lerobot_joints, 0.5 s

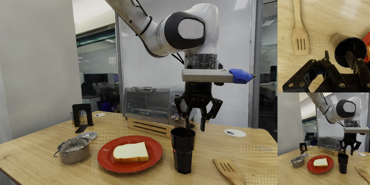R joints -32 39 -9 -91 11 126 -63, 525 -429 150, -3 8 -100, -28 96 8, 42. Camera 80 -468 326, 88 45 -14, 45 -89 -6
{"j1.pos": -32.1, "j2.pos": 39.3, "j3.pos": -9.1, "j4.pos": -91.1, "j5.pos": 10.8, "j6.pos": 126.0, "j7.pos": -62.8, "grip.pos": 48}

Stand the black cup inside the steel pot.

{"j1.pos": -32.6, "j2.pos": 41.6, "j3.pos": -8.5, "j4.pos": -90.8, "j5.pos": 11.5, "j6.pos": 128.0, "j7.pos": -63.6, "grip.pos": 48}
